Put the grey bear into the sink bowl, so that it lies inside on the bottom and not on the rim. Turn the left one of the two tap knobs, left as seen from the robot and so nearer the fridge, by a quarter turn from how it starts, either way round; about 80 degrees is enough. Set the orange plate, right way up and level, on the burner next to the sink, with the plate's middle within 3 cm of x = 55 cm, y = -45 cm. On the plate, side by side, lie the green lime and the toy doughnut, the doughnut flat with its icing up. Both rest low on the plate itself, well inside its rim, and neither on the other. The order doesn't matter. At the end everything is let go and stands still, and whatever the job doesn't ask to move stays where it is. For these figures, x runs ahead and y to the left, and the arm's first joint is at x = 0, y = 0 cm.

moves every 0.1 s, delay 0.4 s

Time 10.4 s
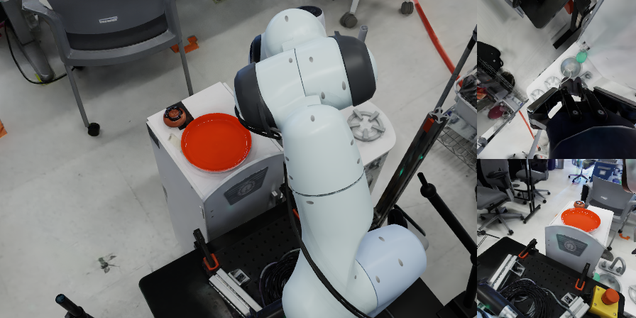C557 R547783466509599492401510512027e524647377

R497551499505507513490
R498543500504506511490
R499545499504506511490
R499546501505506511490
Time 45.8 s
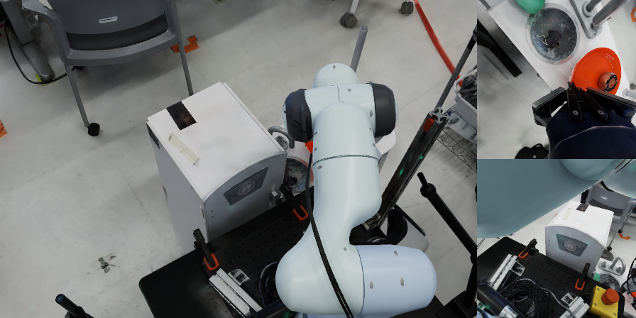C557 R576846469485595527502473596004e548693398

R506519498502503499496
R506518498502503499496
R506515498502503499496
R506513497501503500496
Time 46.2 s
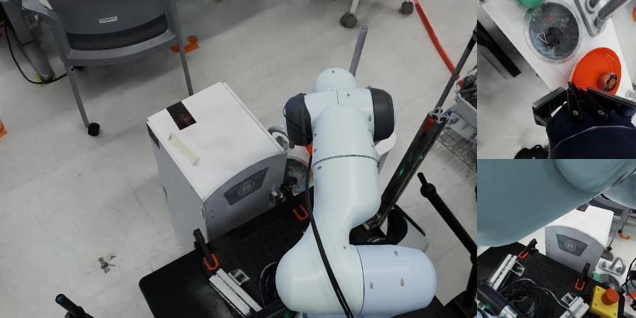C557 R576850469485595527501473596004e548697398

R506512496501503500496
R506511496501503500496
R506511495501503500496
R506511495
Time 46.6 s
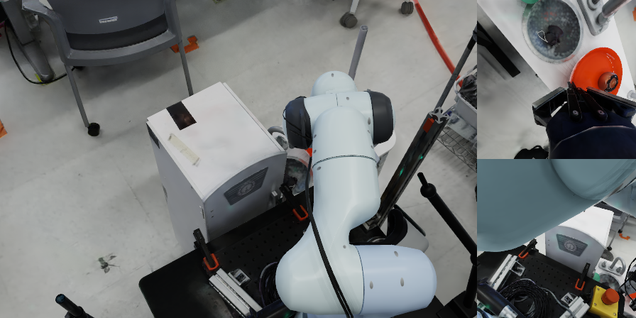C557 R576852470486595528501472596004e548699398

R506510495
R505509495
R504506496
R502504497
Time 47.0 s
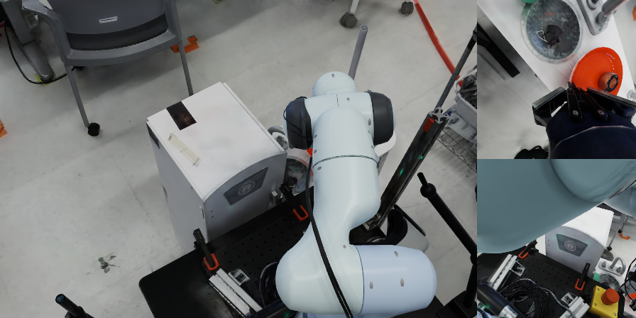C557 R576852470486595528502472596004e549700398

R500502498
R499500498
R499500498
R499500498
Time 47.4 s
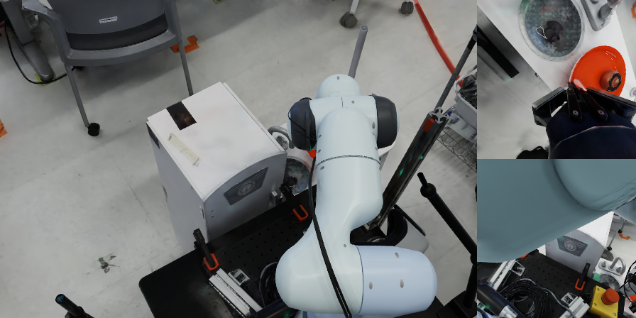C557 R578854470486595529504471596004e551701398

R499500498
R499500498
R499500498
R499500498
R499500498
R499500498
R499500498500500500526
R499500498500500500526
R499500498500500500525
R499497502500499500514
R499495505501499500505
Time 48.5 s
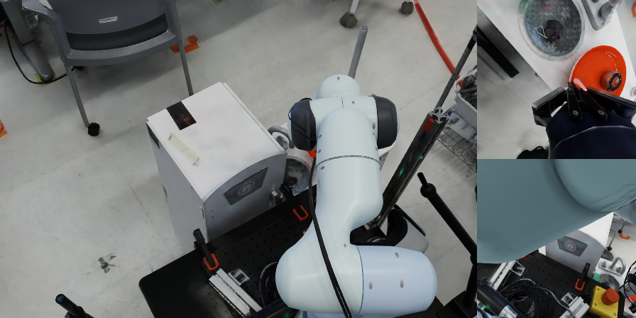C557 R578854469486595530504471596005e551702398

R499494506
R500494506
R500494506
R500494505
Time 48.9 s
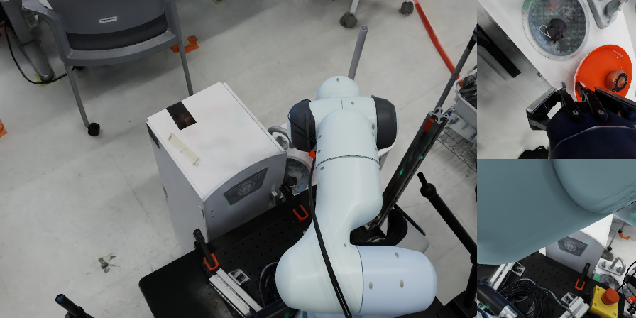C557 R578856467487595528504472596030e551702398

R500495503
R500497501
hold
hold
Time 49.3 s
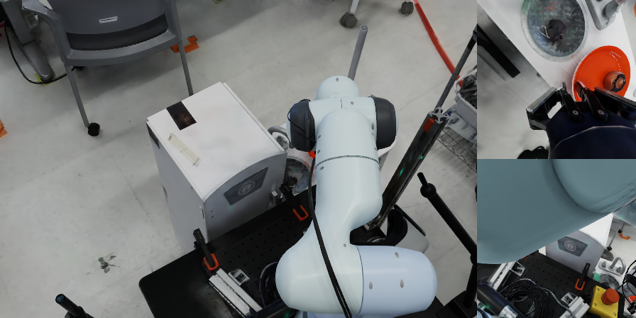C557 R578855468487595529504471596030e550702398

R500478491
R501455485
R488443484499495502500
R474438485498489504500
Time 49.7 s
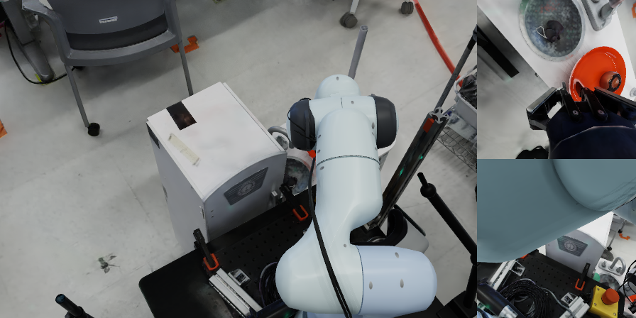C557 R578854470487595530503471596030e550701398

R459447486496483507500
R450458486495478508500
R460474485495482507500
R462482484494481506500
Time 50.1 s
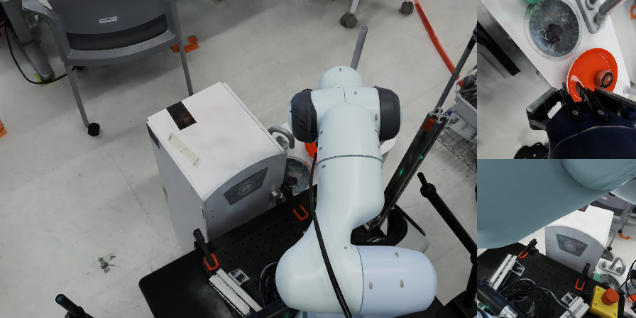C557 R578846468487595530501470595030e550693398

R462486484494480507500
R470490487495483505500
R467493487495482506500
R462496485495480507500
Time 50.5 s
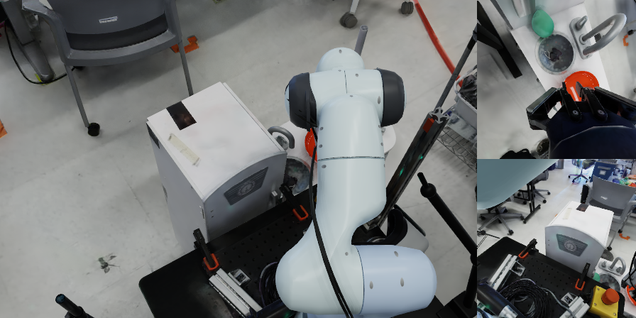C557 R565833468476594525486471595030e548680396

R469498486495483506500
R469505484494483507520
R467512482494481508520
R473513485494484507517
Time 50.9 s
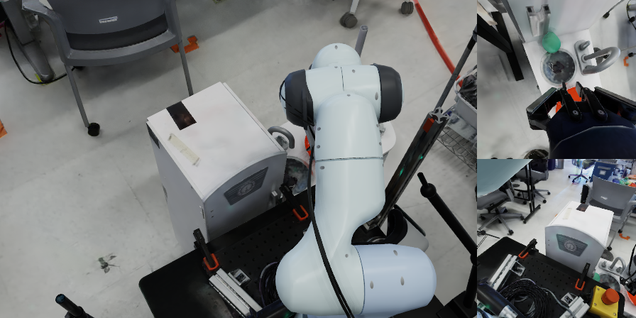C557 R554831465466593517471473592030e545677395

R475522485494484508523
R477529486495484508516
R479532487495484508514
R486528492496488505500
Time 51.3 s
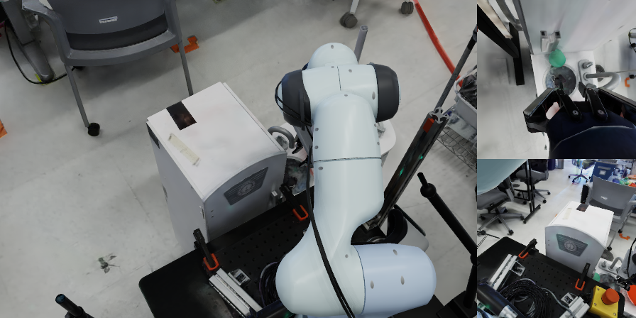C557 R544831461457590506457474586046e544677395

R490526494496490505516
R491523495496491505516
R492521496496492505513
R493519496497493505500
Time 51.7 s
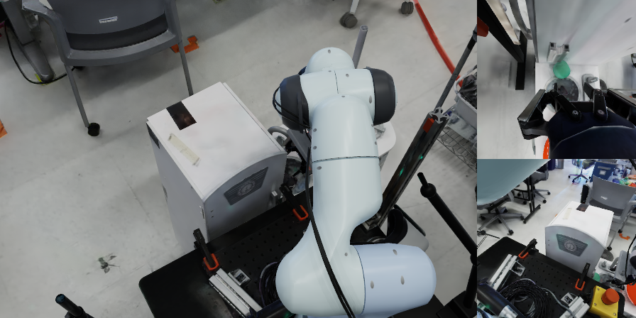C557 R537835456451587496446474580066e544681396

R495518497497494504500
R495517496497494504500
R496516496497494504500
R496515496497494504500
